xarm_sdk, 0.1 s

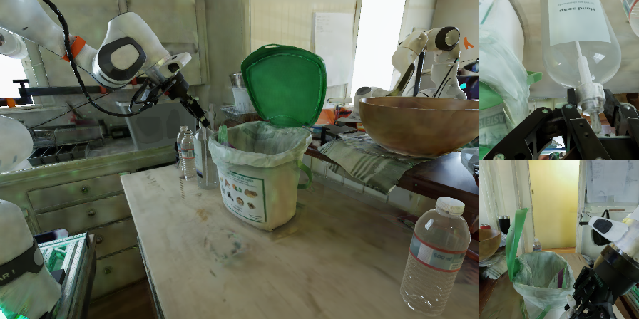R 478 232 233, 56 2 -83, -2 100 1, 33. Camera 290 -511 369, 36 87 -33, 92 -39 -3
arm.set_servo_cartesian([478.2, 231.8, 233.4, 179.3, 33.7, -179.4])
arm.set_gripper_position(315)

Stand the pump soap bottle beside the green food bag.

arm.set_servo_cartesian([431.7, 196.7, 234.0, 180.0, 35.1, -181.1])
arm.set_gripper_position(0)
